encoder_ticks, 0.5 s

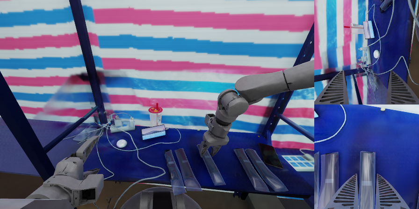R joints 34 -53 -142 -111 148 -31 -42, 226 -233 39, 18 2 -98, 9 -100 -1, 49. L joints 153 -17 -14 -164 83 -21 -27, 108 260 173, 93 0 -38, -38 3 -93, 119. Base. Camera -241 25 565, 89 0 -45, 0 -100 0
2440,1440,431,783,3732,1694,1571,49,3791,1852,1887,177,2987,1810,1745,119,0,0,2048

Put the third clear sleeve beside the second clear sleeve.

2390,1521,465,775,3761,1752,1553,6,3791,1852,1887,177,2987,1810,1745,119,0,0,2048
